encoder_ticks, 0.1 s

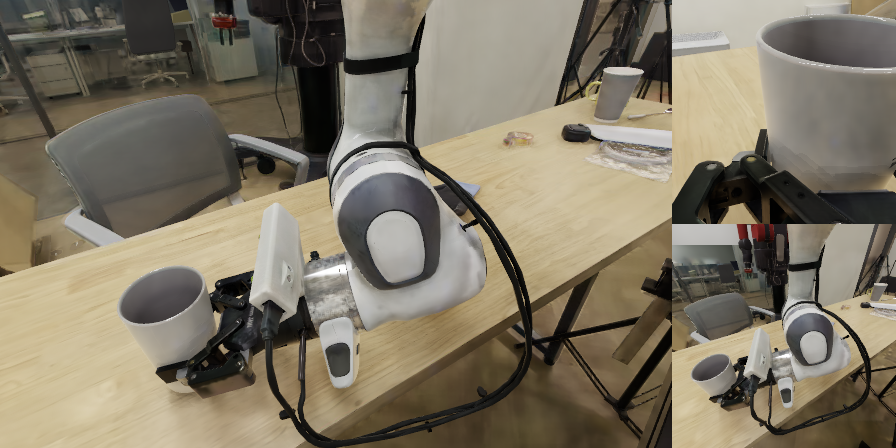R joints -8 65 5 -117 123 108 -5, 535 180 59, 60 76 -24, 79 -61 1, 76. Camera 203 207 391, 63 -53 -56, -67 -74 -6
1955,2789,2104,720,3452,3276,1993,76

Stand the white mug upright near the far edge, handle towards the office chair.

1980,2709,2094,742,3302,3300,2093,36
